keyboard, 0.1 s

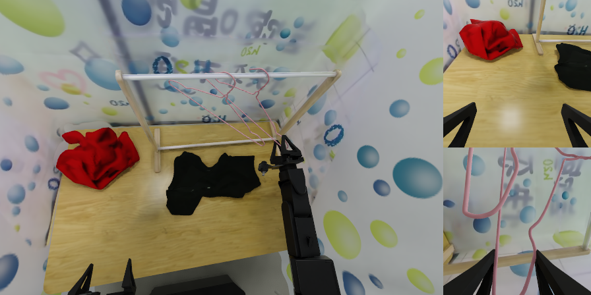R 291 543 283, -16 -8 98, 12 -99 -6, 45. L -226 660 -98, -9 36 93, 99 -3 11, 100. Base. Camera 794, 13 90 41, 99 -15 0

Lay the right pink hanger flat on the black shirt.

R> d2 r10 s5 x45 L> x1
